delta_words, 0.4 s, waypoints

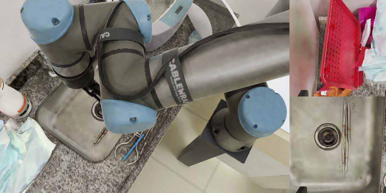R -150 574 232, 0 100 0, 84 0 -55, 88. L -379 336 -182, -42 87 28, 55 0 84, 88. Camera 874, 0 93 36, 100 0 0

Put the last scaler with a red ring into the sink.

R right 20 up 51 away 3 tipaway 0 close 1
